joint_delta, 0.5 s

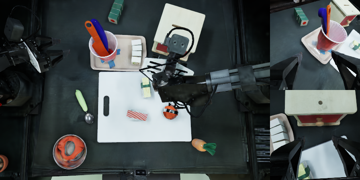R joints 5 17 11 -36 82 126, 85 -99 109, 61 -20 -77, -31 -95 0, 55. L joints 32 -54 81 -29 -1 6, 131 259 135, 47 -76 -44, -69 -63 35, 60. Camera -99 17 713, 14 0 -99, -1 -100 0

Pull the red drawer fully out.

R449508585467400524491
